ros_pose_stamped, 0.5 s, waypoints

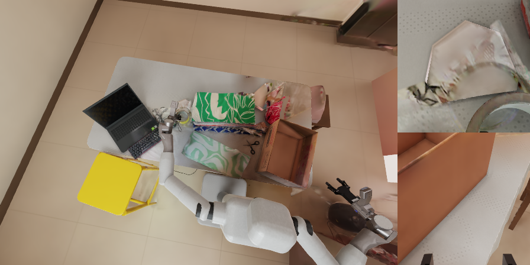R 262 -553 211, 72 38 -57, 47 -88 0, 70. L 598 531 74, 64 -6 -77, -9 -100 0, 14. Camera 149 284 1251, 27 5 -96, 16 -99 0
right_pose: {position: {x: 0.2623, y: -0.5533, z: 0.2108}, orientation: {x: -0.861, y: -0.215, z: -0.448, w: 0.109}}
right_gripper: {position: 0.0702}
left_pose: {position: {x: 0.5979, y: 0.5308, z: 0.0744}, orientation: {x: 0.939, y: -0.043, z: 0.341, w: 0.014}}
left_gripper: {position: 0.0138}

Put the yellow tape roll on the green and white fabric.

left_pose: {position: {x: 0.4778, y: 0.4930, z: 0.0817}, orientation: {x: 0.931, y: -0.131, z: 0.337, w: 0.048}}
left_gripper: {position: 0.0000}
